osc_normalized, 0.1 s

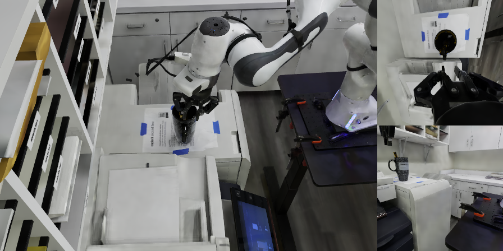R 657 169 213, 16 -4 -99, -98 10 -16, 36. Camera 746 868 1055, -7 -62 -78, -99 11 0

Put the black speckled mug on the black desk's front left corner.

[0.031, -0.056, 0.002, -0.001, 0.030, 0.001, 0.18]
